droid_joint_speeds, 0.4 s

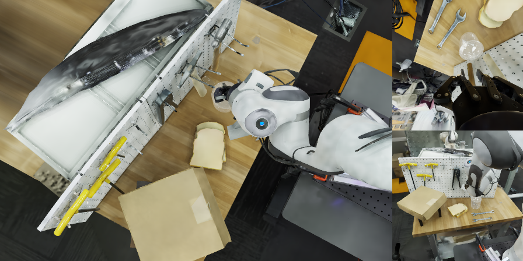R joints 80 26 -67 -145 -17 168 80, 523 39 192, 33 -37 -87, 74 67 0, 42. Camera 461 383 1410, 7 -14 -99, -88 -48 0

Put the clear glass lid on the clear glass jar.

[1.36, -0.07, -1.43, -0.30, -0.05, -0.12, -0.11, 0.53]
